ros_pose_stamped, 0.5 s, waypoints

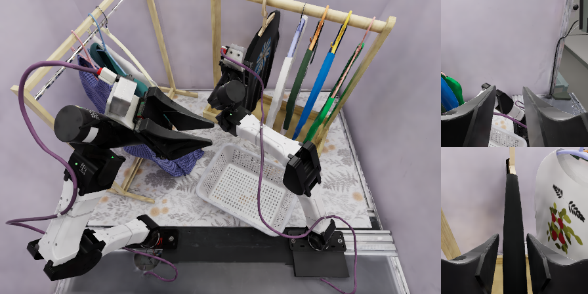R 468 -33 432, 87 -46 20, -46 -89 -2, 35. L 71 67 610, -5 -95 31, -100 5 -1, 35. Camera -177 31 961, 52 2 -85, 2 -100 -1
right_pose: {position: {x: 0.4678, y: -0.0332, z: 0.4315}, orientation: {x: 0.611, y: -0.156, z: 0.755, w: 0.180}}
right_gripper: {position: 0.0354}
left_pose: {position: {x: 0.0709, y: 0.0668, z: 0.6098}, orientation: {x: 0.401, y: -0.428, z: 0.561, w: 0.584}}
left_gripper: {position: 0.0347}

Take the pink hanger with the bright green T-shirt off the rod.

right_pose: {position: {x: 0.4150, y: -0.0044, z: 0.4884}, orientation: {x: 0.626, y: -0.106, z: 0.758, w: 0.146}}
right_gripper: {position: 0.0360}
left_pose: {position: {x: 0.0708, y: 0.0669, z: 0.6101}, orientation: {x: 0.401, y: -0.428, z: 0.561, w: 0.584}}
left_gripper: {position: 0.0343}
